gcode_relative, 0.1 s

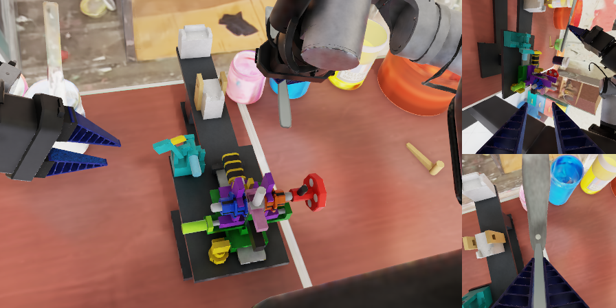R 507 -118 272, 47 -14 -87, -28 -96 0, 14. L 373 197 342, 3 -85 -53, 12 -52 85, 37. Camera 38 198 856, 49 -26 -83, -28 -95 14

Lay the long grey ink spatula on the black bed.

T1 G91 G1 X1.8 Y21.8 Z-6.2 A0.1 B0.0 C2.8 S0.0
T2 G91 G1 X0.0 Y0.0 Z0.0 A0.0 B0.0 C0.0 S36.7
